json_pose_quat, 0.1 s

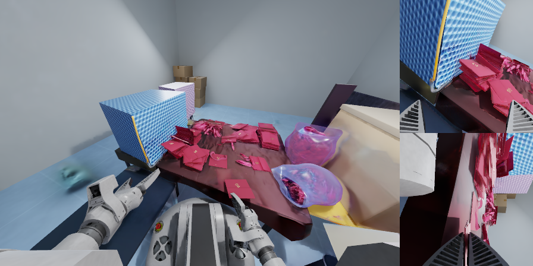R 212 -174 53, 95 15 -26, 25 4 97, 4. L 204 253 234, 92 -2 -39, 12 -94 32, 119. Base. Camera -115 25 661, 85 -3 -53, -2 -100 2
{"right": {"position": [0.212, -0.174, 0.053], "rotation": [0.395, 0.515, 0.603, 0.464], "gripper": 0.004}, "left": {"position": [0.204, 0.253, 0.234], "rotation": [0.102, 0.823, 0.140, 0.541], "gripper": 0.119}, "base": [0.000, 0.000, 0.000]}

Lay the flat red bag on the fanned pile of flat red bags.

{"right": {"position": [0.212, -0.174, 0.067], "gripper": 0.000}}
